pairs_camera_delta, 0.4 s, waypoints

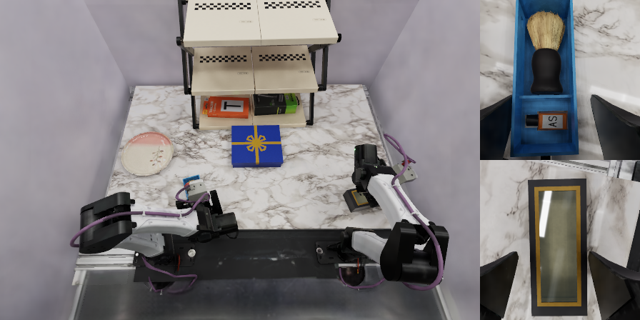R 471 106 928, 72 20 67, 21 85 -48, 79. L -141 160 944, -24 -45 86, 95 -27 12, 83. Camera 929, 0 -51 -86

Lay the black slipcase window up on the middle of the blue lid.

R: position x=-1 y=+9 z=+16 rotation rx=-1.5 ry=-2.2 rz=+0.2 grip=+1 | L: position x=-12 y=+3 z=+9 rotation rx=+0.0 ry=-0.9 rz=+0.4 grip=+1
